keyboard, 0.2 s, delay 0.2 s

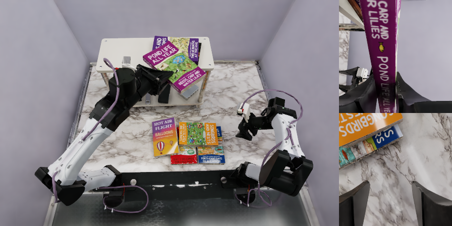R 345 822 371, -60 75 29, 43 1 90, 64. L -3 505 434, 57 13 81, 14 -99 6, 23. Camera 945, 0 87 49, 100 0 0

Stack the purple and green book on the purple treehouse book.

L> d5 w24 q4 x23
